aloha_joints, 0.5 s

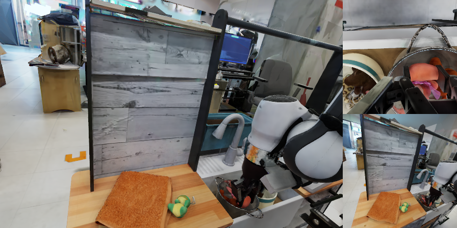R joints 1 62 2 -109 -33 169 34, 531 55 99, -1 -7 -100, -1 100 -7, 42. Camera 256 483 525, 84 -38 -37, -36 -92 14
[0.011, 1.079, 0.035, -1.900, -0.578, 2.942, 0.592, 0.47]

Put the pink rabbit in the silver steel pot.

[0.034, 1.084, 0.020, -1.887, -0.594, 2.940, 0.636, 0.02]
